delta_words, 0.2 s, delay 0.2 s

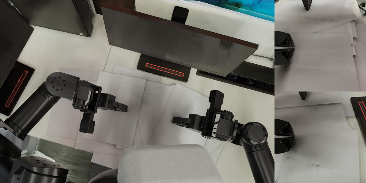R 150 1102 113, -56 81 16, 78 58 -22, 0. L -48 1103 161, 58 81 -12, -79 59 17, 0. Camera 1129, 0 98 21, 100 0 0

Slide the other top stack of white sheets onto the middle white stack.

R right 2 down 3 near 2 tipright 1 L right 8 up 13 near 1 tipaway 1 tipleft 3
